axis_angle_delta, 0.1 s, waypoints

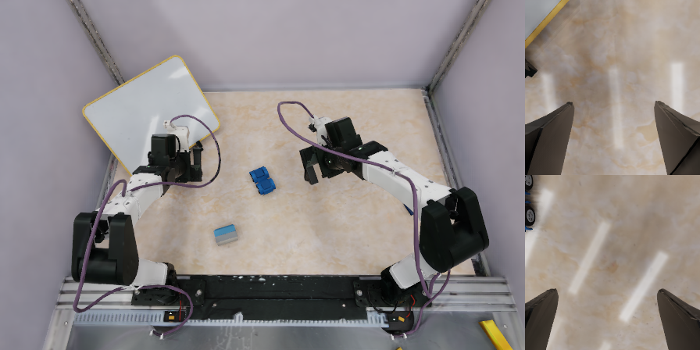R 332 -128 110, 49 35 -80, 46 -88 -10, 95. L 350 279 78, 67 -9 -74, -6 -100 6, 74. Camera -168 8 960, 49 4 -87, 1 -100 -4

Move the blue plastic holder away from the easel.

right position: 0.4 3.9 -0.7; rotation: -0.66 0.67 -0.34 5.9
left position: 1.9 1.7 0.5; rotation: 0.14 -0.44 0.89 14.7; gripper: 6.6
